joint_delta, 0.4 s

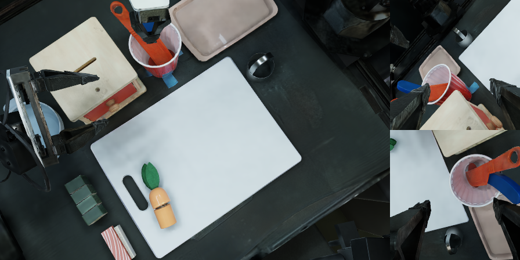R joints -25 7 -4 13 77 -5, 134 -64 221, -13 24 -96, 92 -34 -21, 67. L joints 32 -9 51 71 -47 -8, 77 71 188, -24 -92 -30, -72 38 -59, 67. Camera -113 5 704, 12 -7 -99, -55 -83 -1

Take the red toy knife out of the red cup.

R602439571469422584500 L576587379640407596500
